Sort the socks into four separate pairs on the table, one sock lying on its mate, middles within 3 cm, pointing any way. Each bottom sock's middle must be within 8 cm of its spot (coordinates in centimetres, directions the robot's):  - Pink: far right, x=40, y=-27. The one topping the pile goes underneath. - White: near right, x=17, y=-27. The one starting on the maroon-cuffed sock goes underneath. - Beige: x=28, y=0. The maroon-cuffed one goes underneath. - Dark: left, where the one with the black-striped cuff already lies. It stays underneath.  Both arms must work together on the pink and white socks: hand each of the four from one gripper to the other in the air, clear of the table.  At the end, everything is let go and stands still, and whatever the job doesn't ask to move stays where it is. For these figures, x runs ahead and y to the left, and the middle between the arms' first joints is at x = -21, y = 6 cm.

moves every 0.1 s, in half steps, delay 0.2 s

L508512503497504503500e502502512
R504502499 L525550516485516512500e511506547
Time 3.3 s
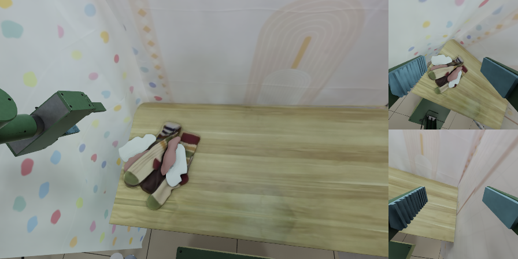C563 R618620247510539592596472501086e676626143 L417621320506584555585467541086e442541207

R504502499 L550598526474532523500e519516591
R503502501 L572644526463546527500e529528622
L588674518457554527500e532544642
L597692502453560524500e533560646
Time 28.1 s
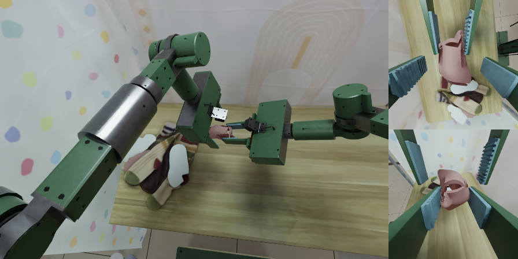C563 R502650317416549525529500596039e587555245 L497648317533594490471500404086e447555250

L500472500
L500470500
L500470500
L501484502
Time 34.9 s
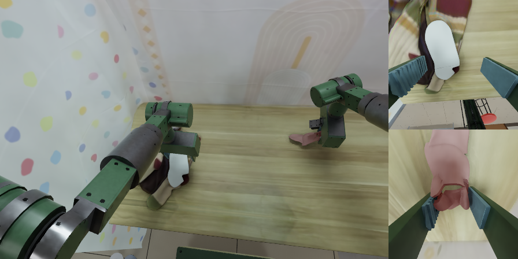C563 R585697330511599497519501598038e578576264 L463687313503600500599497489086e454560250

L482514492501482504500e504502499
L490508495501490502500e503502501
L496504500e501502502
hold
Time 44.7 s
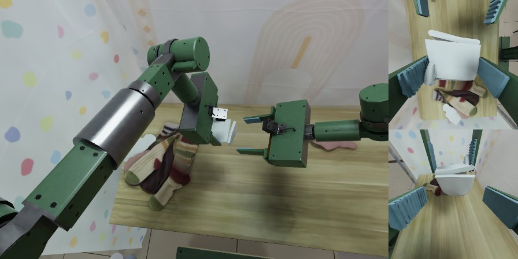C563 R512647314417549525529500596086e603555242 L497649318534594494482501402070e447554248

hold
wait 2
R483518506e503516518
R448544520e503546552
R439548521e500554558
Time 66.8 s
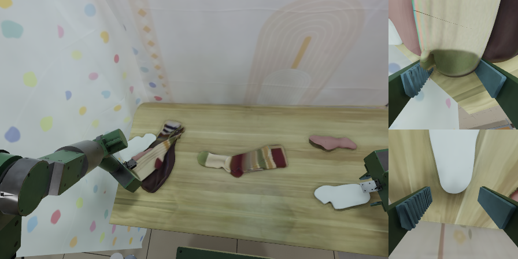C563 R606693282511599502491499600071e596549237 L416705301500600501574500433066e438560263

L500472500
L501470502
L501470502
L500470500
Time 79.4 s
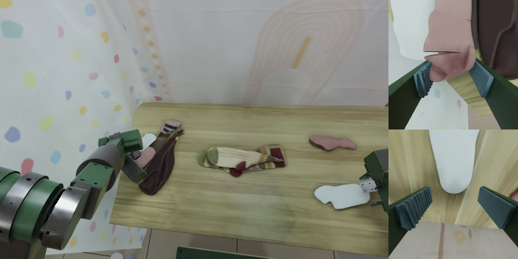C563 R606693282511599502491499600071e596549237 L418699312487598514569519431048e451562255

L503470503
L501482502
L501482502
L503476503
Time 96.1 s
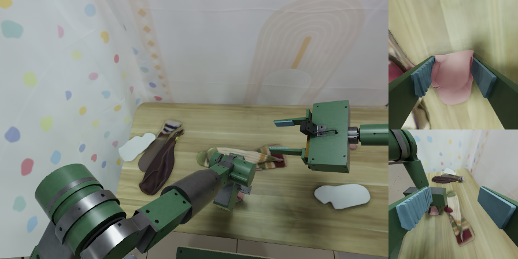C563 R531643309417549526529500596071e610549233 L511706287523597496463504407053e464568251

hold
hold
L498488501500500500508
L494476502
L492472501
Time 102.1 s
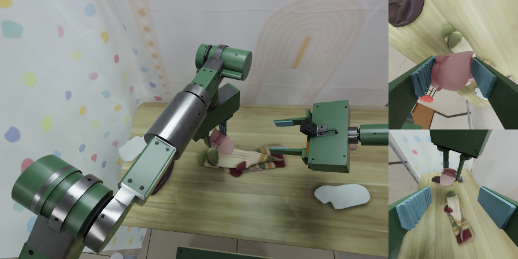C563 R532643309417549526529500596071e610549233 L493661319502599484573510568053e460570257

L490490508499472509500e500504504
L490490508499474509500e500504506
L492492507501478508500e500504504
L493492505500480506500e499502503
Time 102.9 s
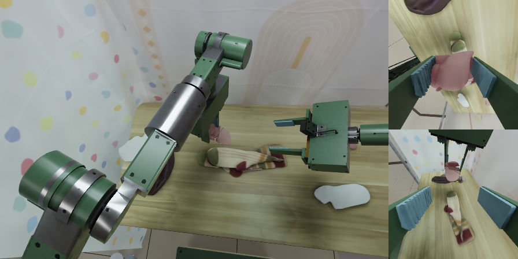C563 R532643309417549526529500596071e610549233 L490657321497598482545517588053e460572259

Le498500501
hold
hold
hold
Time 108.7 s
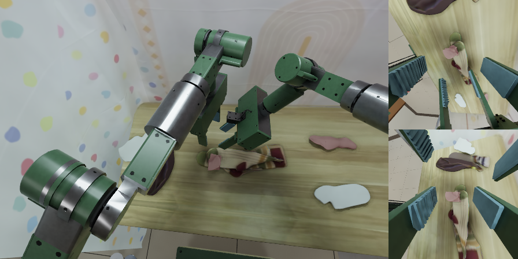C563 R499660318436577491511521597055e577567257 L490656322497598482543517589086e460573259

L500484500
L500486500e513506489
L500488500e517508487
L500490500
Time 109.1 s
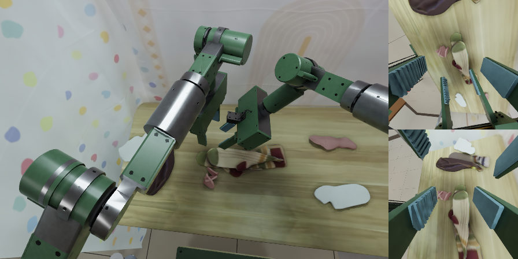C563 R499660318436577491511521597055e577567257 L489654322497598482542518589086e461573259

L501490497
Re512504504 L500490500
Re515504505 L500490500
L500492500
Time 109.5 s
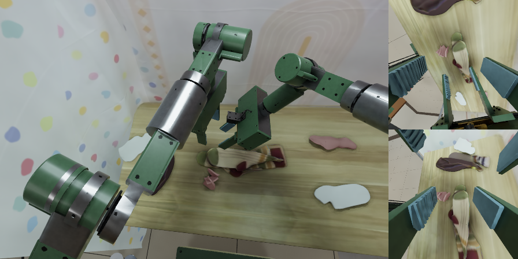C563 R499660318436577491511521597055e578567257 L490652321497598481543518589086e462573258

L500494500
L500494500e507504495
L500494500e509504495
L500494500
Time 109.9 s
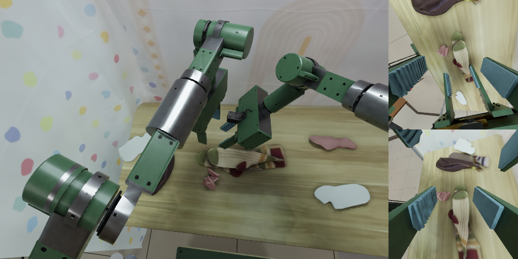C563 R500660318436577491511521597055e579568257 L489651322497598482542518589086e462573258

L500494500
L500492500
L500492500
Re512504504 L500494500
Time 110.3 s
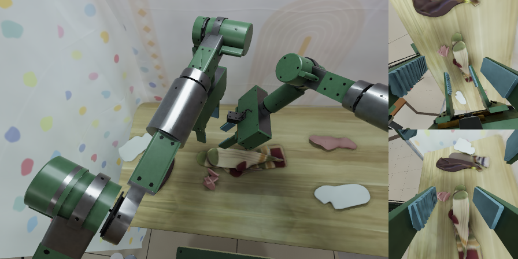C563 R499660318436577491511521597055e580568258 L490649321497598482543518589086e462574258

Re512504504 L500494500
L500496500
hold
hold
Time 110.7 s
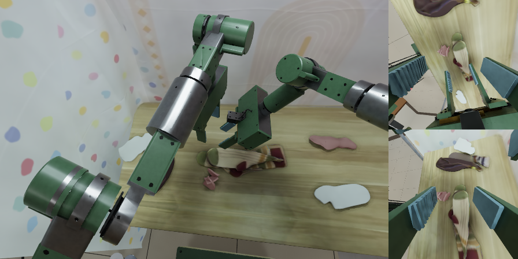C563 R500660318436577491511521597055e581568258 L490648321497598482543518589086e462574258

hold
hold
hold
hold
R508504499503496497500e499498498
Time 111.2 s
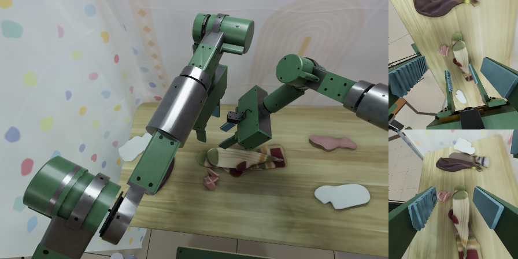C563 R500660318436577491511521597055e581568258 L490648321497598482543518589086e462574258

R535510495509486490500e502492493
R567516492519472482500e503484486
R596520489523462476500e506476481
R615518489524456472500e507474478
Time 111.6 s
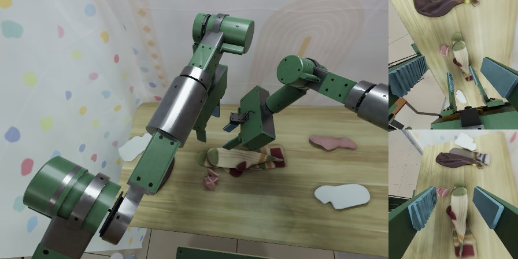C563 R506662317443581491502513599055e581566257 L490648321497598482543518589086e462574258

R625512487523452470500e508474476
R625506487519452471500e508474476
R615502487514458474500e505478479
R592498489507468480500e504482482
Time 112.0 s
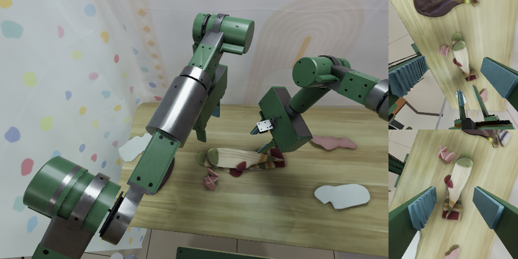C563 R532666314465593489468499595055e582562252 L490648321497598482543518589086e462574258

R555496492504480488500e502490489
R522498496502492495500e502496495
R504500499
hold
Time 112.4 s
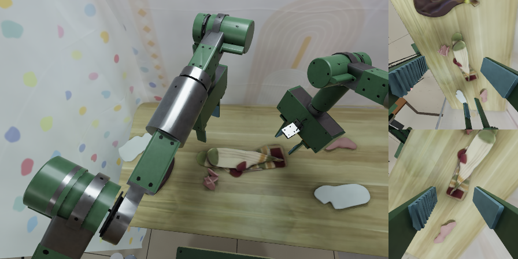C563 R545666313477596488453500588055e583559250 L490648321497598482543518589086e462574258

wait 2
R502502499e500500500
R510506498502494499500e498500501
R518512497502488499500e495498498
R528518496504484499500e490498497
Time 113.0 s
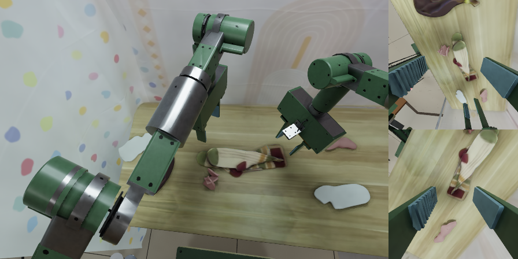C563 R546666312477597488451499587055e583559249 L490648321497598482543518589086e462574258

R536522493506480498500e490496495
R542524493507476495500e487496494
R548526492507472495500e485496495
R557526491507470495500e483494494
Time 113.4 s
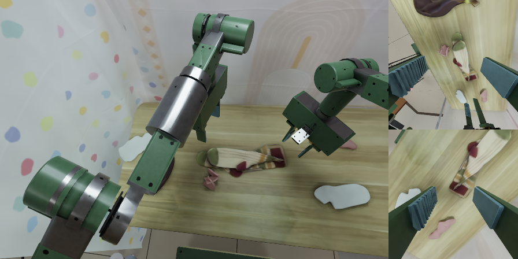C563 R553670311480597488438497579055e581558249 L490648321497598482543518589086e462574258

R563524491509470495500e482494492
R565520491509468495500e482492492
R567518490508470493500e482494492
R567516490508470493500e482494492
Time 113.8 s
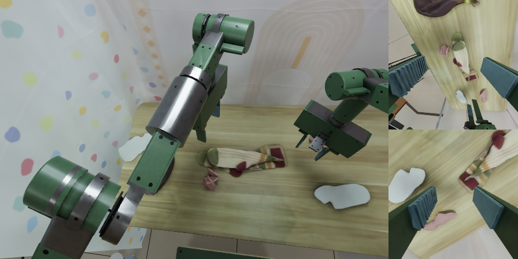C563 R566675309486599490421495561055e578557247 L490648321497598482543518589086e462574258

R565512491508472493500e482494492
R563508491506474493500e485496493
R559504491506476493500e485496493
R550502492504480494500e486496492
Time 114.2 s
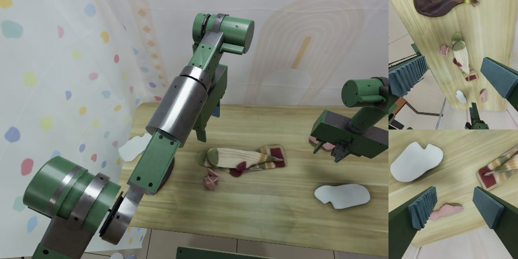C563 R579678307493599493409496542055e574556246 L490648321497598482543518589086e462574258

R542500493504484494500e490498495
R530500495502488495500e492498495
R518498497501494497500e495498498
R506500500e497500499
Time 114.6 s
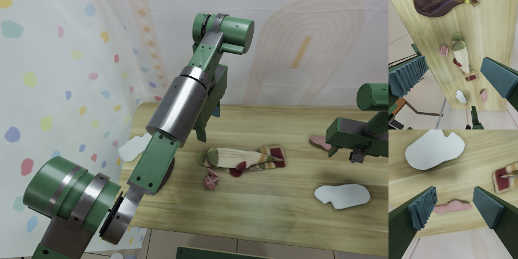C563 R588679306497600495404499530055e572555245 L490648321497598482543518589086e462574258

hold
hold
hold
hold
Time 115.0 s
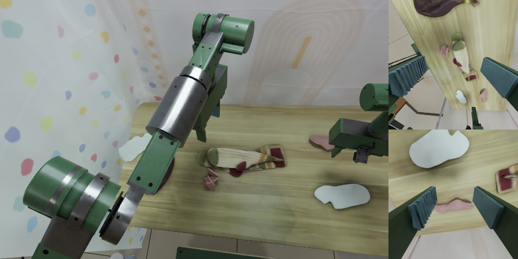C563 R589678306498600496404499529055e572555245 L490648321497598482543518589086e462573258

L500508500501502497500e500496496
L497534499500504494500e496492495
L495564498501510491500e492488497
L492590490501516487500e490486497
L489604476501518487500e488482496
L488608462502520489500e486482497
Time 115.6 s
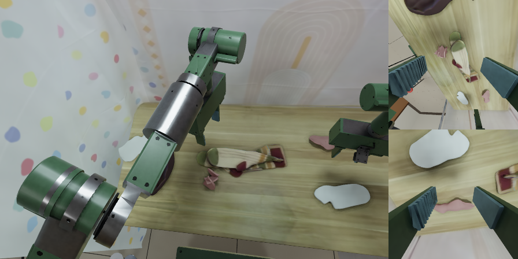C563 R589678306498600496404499529055e572555245 L489661321502598482551514585086e461571257

L488604451502524489500e486482497
L488588447501524491500e487486499
L491566452502520495500e489488498
L494540468501512497500e493492498
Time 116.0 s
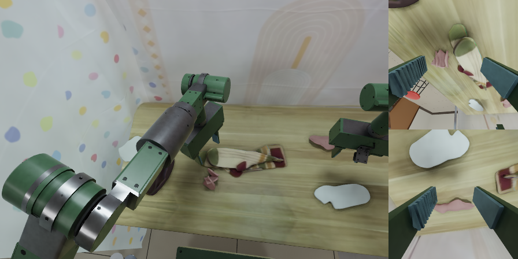C563 R589678306498600496404499529055e572555245 L486682311507598483565509576086e458568256

L498514488e497496499
hold
hold
hold
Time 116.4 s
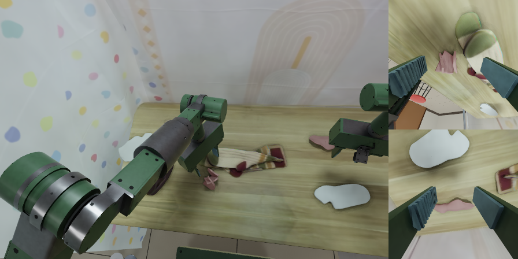C563 R589678306498600496404499529055e572555245 L485687307507598483569508572086e457567256

hold
L500500500500500500494
L500500500502500499494
L500500500500500500488
L500500500500500500488
L500502500500500500488
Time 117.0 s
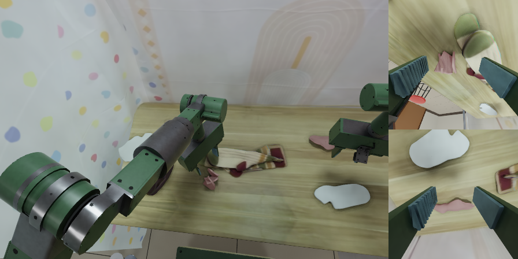C563 R589678306498600496404499529055e572555245 L485687307507598483569507572075e457567256

L500500500500500500488
L500500500500500500488
L500500500500500500488
L500500500500500500488
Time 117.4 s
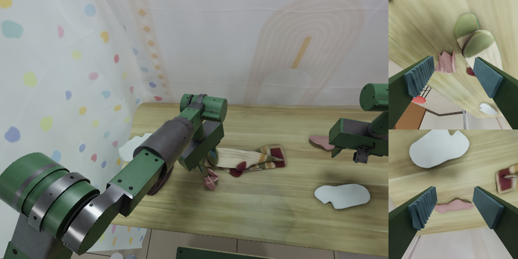C563 R589678306498600496404499529055e572555245 L486687308507598483569507572057e457567256

L500500500500500500488
L500500500500500500488
L500500500500500500488
L500500500500500500488
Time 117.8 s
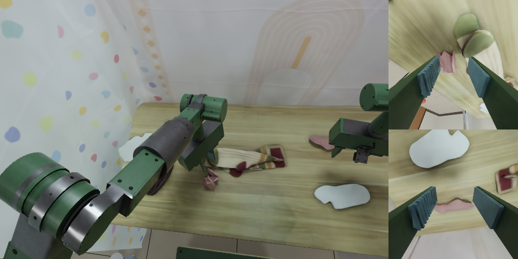C563 R589678306498600496404499529055e572555245 L486687308507598483569507572039e457567256

L500500500500500500488
L500500500500500500488
L500500500500500500490
L500500500500500500495
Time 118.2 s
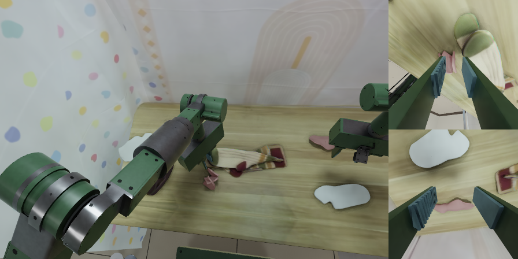C563 R589678306498600496404499529055e572555245 L486687308507598483569507572021e457567256

hold
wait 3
L502510499
L503520497
L503522497
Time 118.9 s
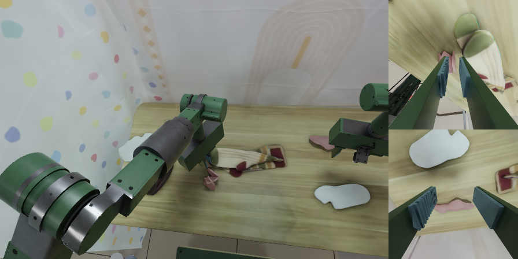C563 R589678306498600496404499529055e572555245 L486687308507598484569507572017e458567256

L503520497e519514495
L503518497e521514492
L503516497
L501514497
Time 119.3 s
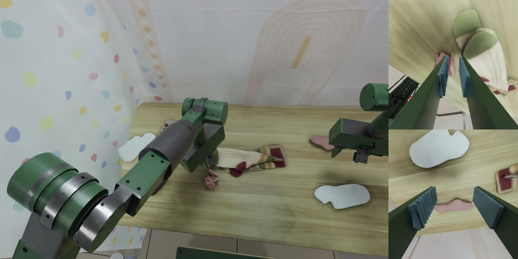C563 R589678306498600496404499529055e572555245 L487691307508598484569507572017e460569256

L501514497
L499512498
L499510498
L501510497
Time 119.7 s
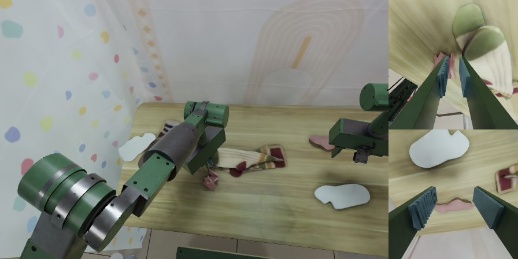C563 R589678306498600496404499529055e572555245 L487694307508598483569507572017e461571257

L501510497
L501508497
L502506499
L500506500
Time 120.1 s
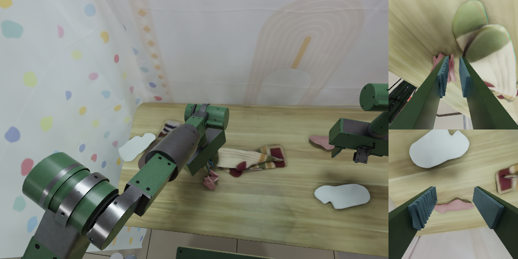C563 R589678306498600496404499529055e572555245 L487695306508598484569507572017e461571257

L499508498
L501506497
L501506497
L500508500
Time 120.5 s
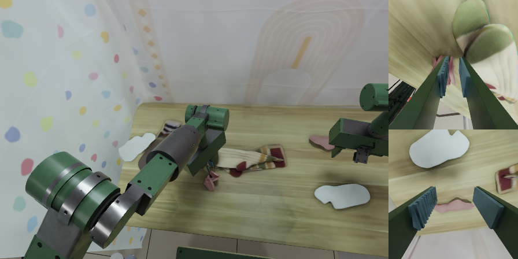C563 R589678306498600496404499529055e572555245 L487697306508598484569507572017e461572257

L500508500
L501506497
L501506497
L501508497
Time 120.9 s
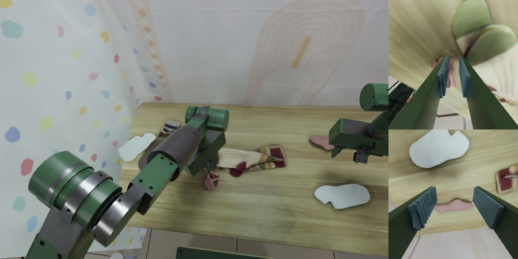C563 R589678306498600496404499529055e572555245 L487698307507598484569507572017e462573258

L501506497500500500494
L499502498500500500494
L500500500500500500492
L500500500500500500493
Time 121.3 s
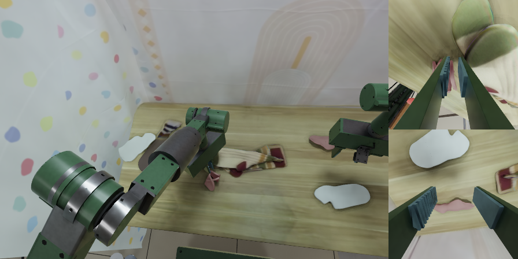C563 R589678306498600496404499529055e572555245 L487699306507598484569507572012e462573258

L500500500500500500495
hold
hold
hold
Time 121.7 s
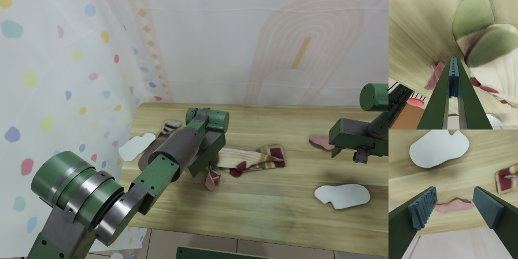C563 R589678306498600496404499529055e572555245 L487699306507598484569507572001e462573258

hold
L500500500500500500504
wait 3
L499488503500500500514
L499476503500500500511
L498472505
L498472505
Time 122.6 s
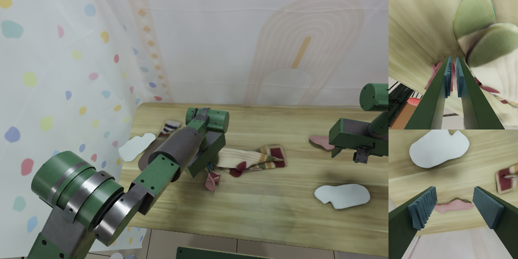C563 R589678306498600496404499529055e572555245 L487698306507598483569507572013e462572257

L498472505
L498478505
L501478502500500500538
L504474499500500500538
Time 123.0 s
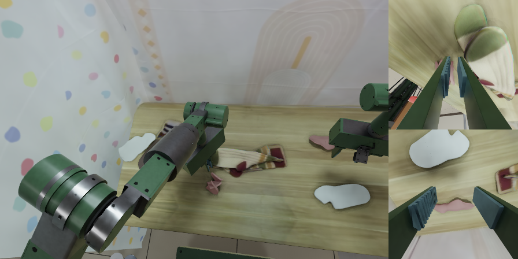C563 R589678306498600496404499529055e572555245 L486692307507598483569507572012e461570256

L504472500500500500523
L503478501
L500490500
hold
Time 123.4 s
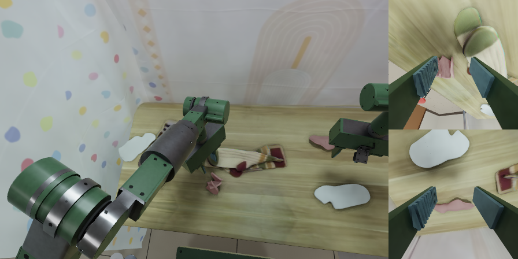C563 R589678306498600496404499529055e572555245 L487687307507598483569507572050e460568254

hold
hold
R495502498501502502500e500500500
R477508490499510509500e506498500
R450516480497520520500e513498501
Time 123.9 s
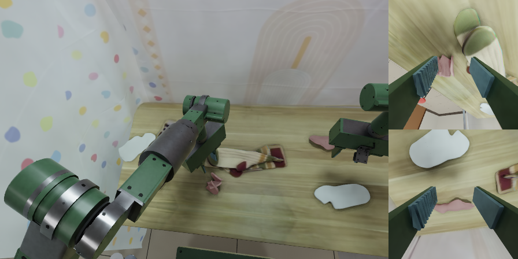C563 R589679305497600496404499530055e572555245 L487687307507598483569507572050e460568254

R426520472494530530500e520498501
R408518466490538536500e526498501
R390512464488544541500e530496501
R380502466485550546500e534496500
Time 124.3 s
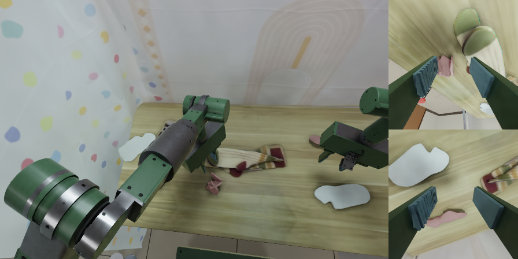C563 R574682300477597494414483549055e575555245 L487687307507598483569507572050e460568254

R377490469482556548500e536496499
R378478476478558549500e538496499
R382464482473558548500e538498499
R391454490471556547500e538498499
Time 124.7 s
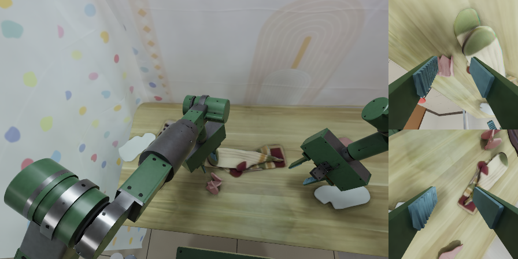C563 R548681293443582498450467580055e582554244 L487687307507598483569507572050e460568254

R404450495470554545500e537498497
R422448502469550542500e535498497
R436450505470544535500e533498496
R449454506473538531500e528498496
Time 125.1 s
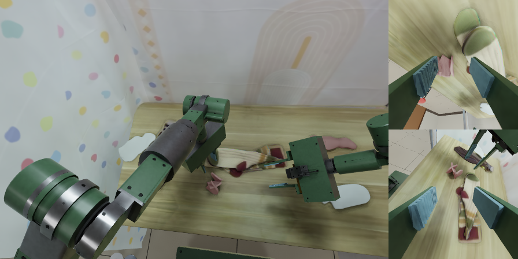C563 R527670292421560510496479598055e590554244 L487687307507598483569507572050e460568254

R463462505478532526500e523500498
R476474505481524518500e516500498
R486484503489512511500e508500499
R494494502498504505500e503502501
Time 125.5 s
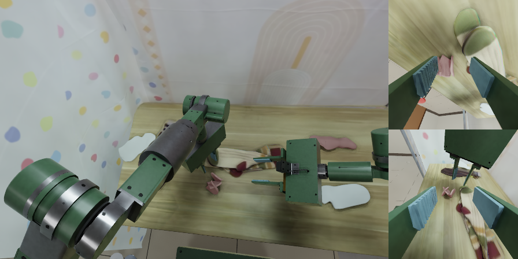C563 R519662293414547520522498598055e594553243 L487687307507598483569507572050e460568254

hold
hold
hold
hold
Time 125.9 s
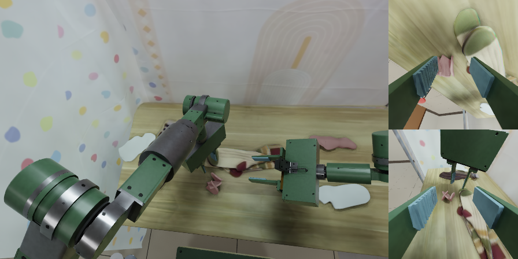C563 R518661294414546522524499597055e595553243 L487687307507598483569507572050e460568254

L503500497500500500468
L504502494500500500468
L504504494500500500482
L504504494
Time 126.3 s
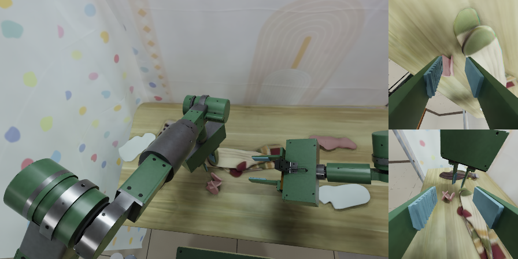C563 R518661294414546522524499597055e595553243 L487687306507598483569507572022e460568254

L504504494
L502504495
L504502494
L504502494
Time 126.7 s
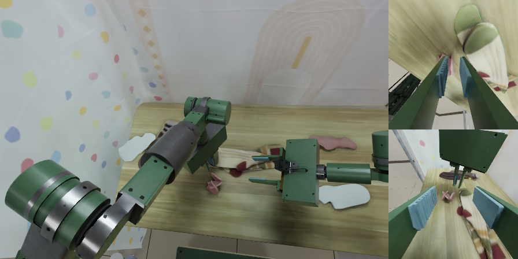C563 R518661294414546522524499597055e595553243 L488688305507598483569507572018e461568253

L504504494
L502504495
L503502497
L505502496
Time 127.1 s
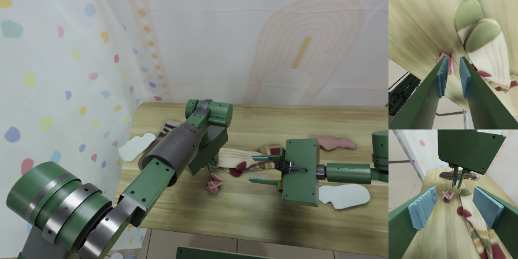C563 R518661294414546522524499597055e595553243 L488688304507598483569507572018e461568253

L504504494
L502504495
hold
hold
